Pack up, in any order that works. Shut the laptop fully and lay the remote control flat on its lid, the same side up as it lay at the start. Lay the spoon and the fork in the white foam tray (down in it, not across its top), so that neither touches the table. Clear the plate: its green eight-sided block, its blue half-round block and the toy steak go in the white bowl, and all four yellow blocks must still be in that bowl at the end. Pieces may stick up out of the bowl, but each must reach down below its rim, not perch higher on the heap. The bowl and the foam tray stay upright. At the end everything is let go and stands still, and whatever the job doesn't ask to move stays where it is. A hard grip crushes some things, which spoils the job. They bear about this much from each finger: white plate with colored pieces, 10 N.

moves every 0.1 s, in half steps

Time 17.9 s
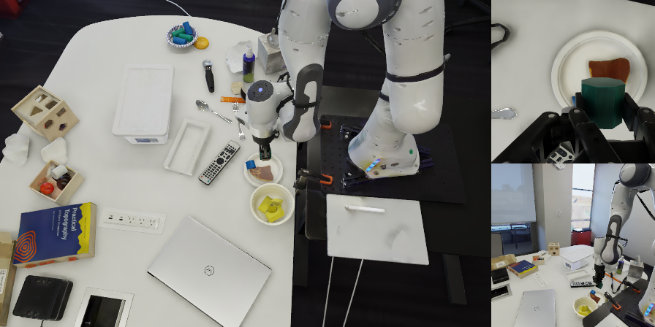C563 R520766392509600501509501400040e554598393

hold
R500506500
R499504502
R497504501
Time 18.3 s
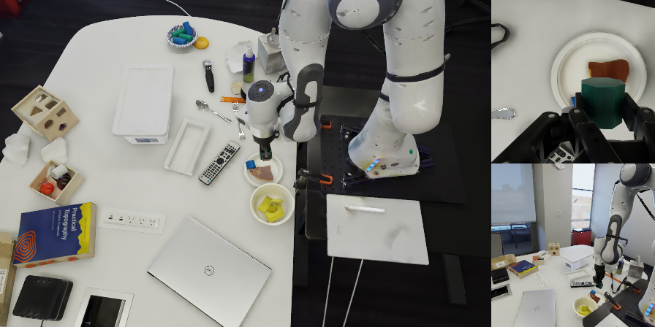C563 R521766392509600501510501401040e555598393

R497504501
R497504501
R497504501
R497504501
R502504477498504499490
R506504452499506497490
R515504405500510496490
R522504366501516494490
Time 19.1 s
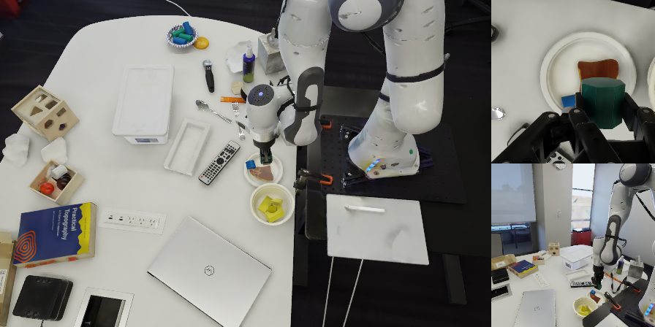C563 R521766388509600501510500400040e554598392

R530504337502520492490
R533502325503520490490
R533502327503522490490
R533502331503524490490
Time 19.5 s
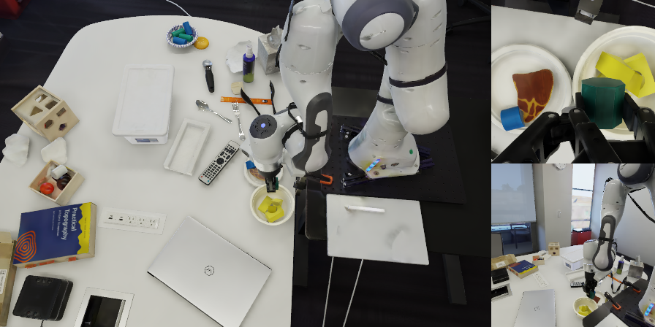C563 R526766360514599499502499400040e553599379

R522522357503522490490
R512546379503520493490
R503562424503516495490
R499572457503512495490
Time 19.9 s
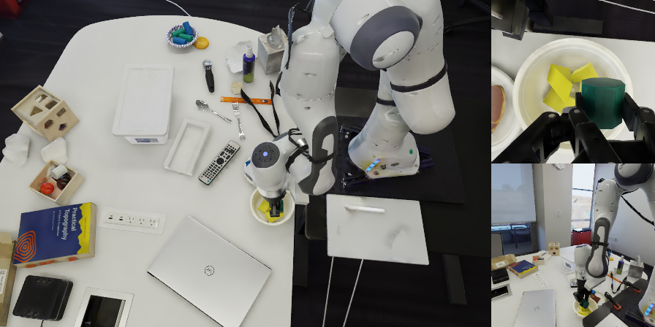C563 R529770343517598499497499400040e551602370

R497568483502510496490
R493562497502508501490
R492544498501508503490
R491530496503506504490
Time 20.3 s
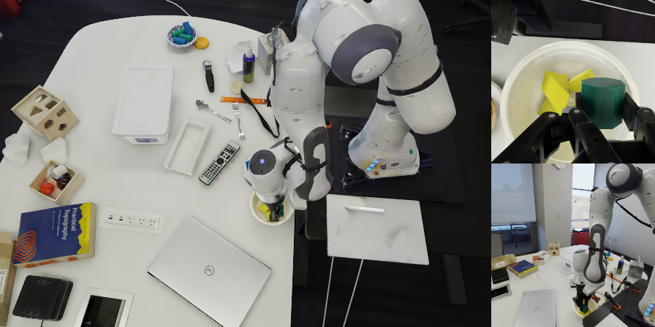C563 R530777343520598498495499400040e546608368

R490516493503506504490
R488510492502504505490
R490508493502504505514
R492508494502506505513
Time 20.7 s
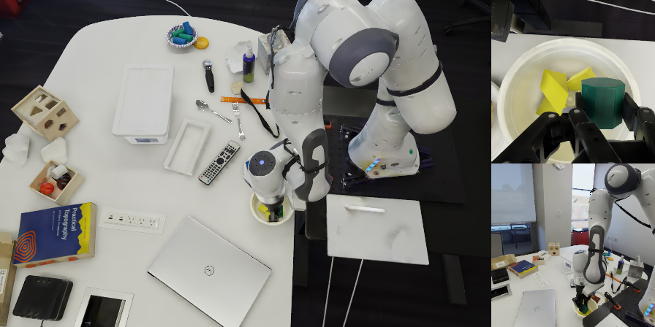C563 R529778342519598498495499400043e545609367

R494508495501506503513
R498508495502504501506
R498506499
R498504499
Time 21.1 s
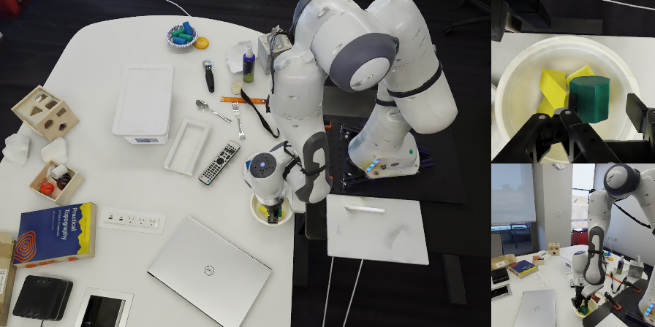C563 R529778342518598499493500400053e545609366

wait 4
R503488499
R506474501
R500448513499500497500
R495422524499498493500
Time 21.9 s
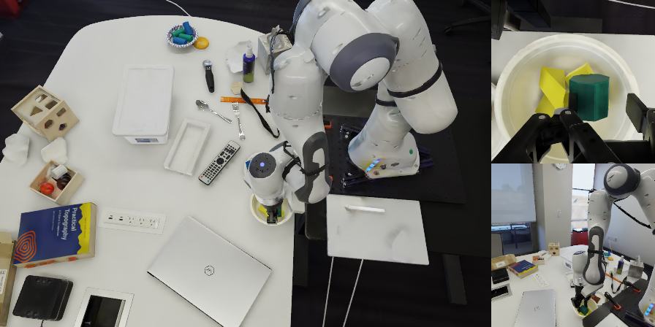C563 R528778342518598499492500400053e545609366

R483422576499498475522
R472432626498494459522
R458460664496492449519
R452488677493492446510
